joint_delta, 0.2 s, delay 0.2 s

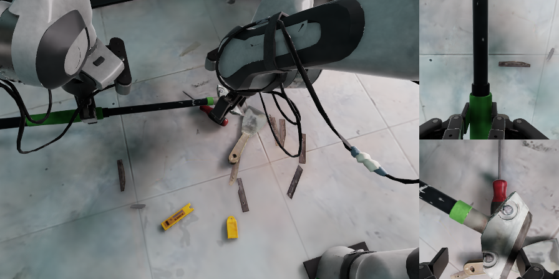R joints -22 9 34 -137 20 142 -34, 474 -149 103, -6 29 -95, 48 -83 -29, 89. L joints -49 7 31 -120 11 119 66, 514 182 204, -5 24 -97, -100 -1 5, 31. Camera 148 -5 755, 38 -10 -92, -28 -96 -1

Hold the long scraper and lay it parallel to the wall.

R491416505463518459352488 L530560501532435527558470
